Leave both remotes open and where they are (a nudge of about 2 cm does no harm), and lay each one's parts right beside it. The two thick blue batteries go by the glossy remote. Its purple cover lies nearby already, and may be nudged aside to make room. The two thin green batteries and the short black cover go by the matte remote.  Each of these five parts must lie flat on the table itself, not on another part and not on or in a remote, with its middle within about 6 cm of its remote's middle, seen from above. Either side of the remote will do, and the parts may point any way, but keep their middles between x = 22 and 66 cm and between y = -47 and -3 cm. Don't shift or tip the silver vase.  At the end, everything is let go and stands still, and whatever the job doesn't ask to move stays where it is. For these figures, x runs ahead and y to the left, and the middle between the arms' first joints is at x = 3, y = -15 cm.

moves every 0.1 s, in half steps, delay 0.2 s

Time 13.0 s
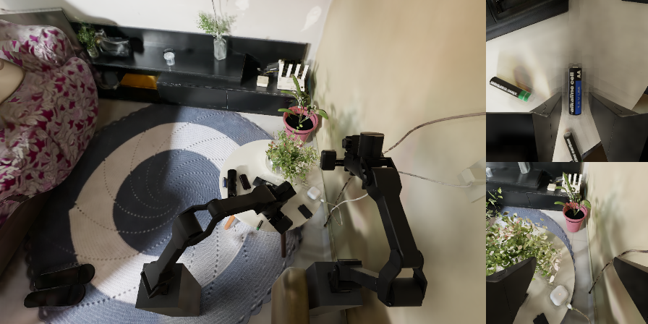C556 R587674377498565576600500502086 L533739346520596518567500426022

hold
L496484500500498500500
L493468503500494500500
L477446517498468501500
L462428529497446499500
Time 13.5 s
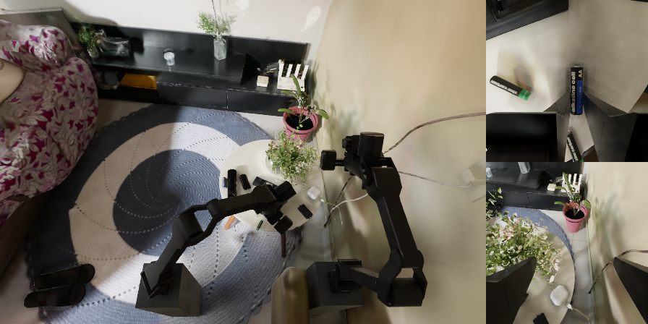C556 R587674377498565576600500502086 L533738346520596518568500426011

L444436543499422498500
L432450552499408498500
L426480558497398497500
L424498559497394497500
L430518552497404497500
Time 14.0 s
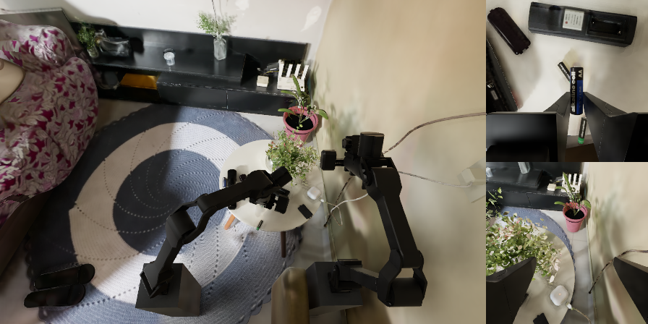C556 R587674377498565576600500502086 L521724356506596526597500476011

L438520550499412498500
L456516536497436499500
L468512523497456499500
L485506510500480500500
L497504503500494500500
